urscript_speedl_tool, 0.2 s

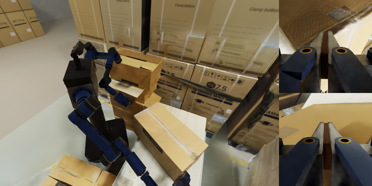R 306 951 280, 48 71 52, -71 66 -25, 0. L -64 854 780, 72 68 -15, 66 -62 42, 0. Camera 1150, 0 66 75, 100 0 0

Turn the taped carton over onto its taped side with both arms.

speedl(in_tool([-0.012, 0.008, 0.002, 0.00, 0.00, 0.00]), a=5) # right
rq_move(255) # right
speedl(in_tool([0.000, 0.000, 0.000, 0.00, 0.00, 0.00]), a=5) # left
rq_move(255) # left
